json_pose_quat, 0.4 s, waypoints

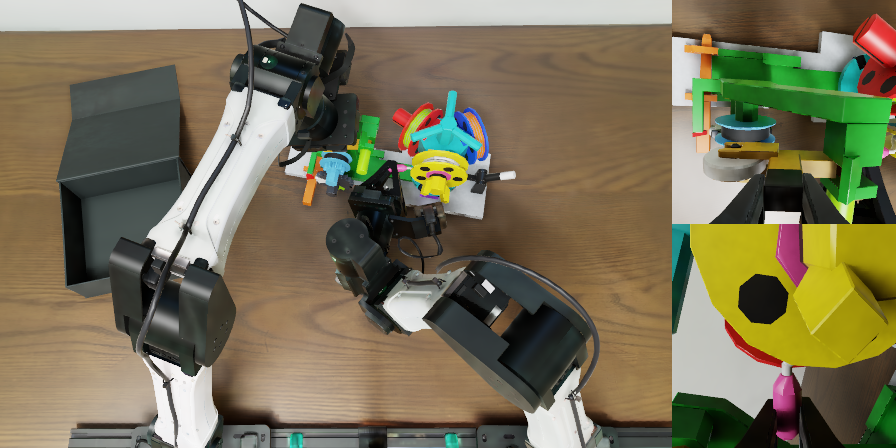R 402 -31 133, 95 -29 -10, -17 -23 -96, 11. L 424 47 196, 22 -30 -93, -13 -95 28, 16. Camera 42 40 915, 33 2 -94, 0 -100 -2
{"right": {"position": [0.402, -0.031, 0.133], "rotation": [0.319, -0.519, 0.530, -0.590], "gripper": 0.011}, "left": {"position": [0.424, 0.047, 0.196], "rotation": [0.147, 0.981, -0.048, 0.121], "gripper": 0.016}}

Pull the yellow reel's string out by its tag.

{"right": {"position": [0.401, 0.000, 0.124], "rotation": [0.336, -0.534, 0.518, -0.577], "gripper": 0.000}, "left": {"gripper": 0.000}}
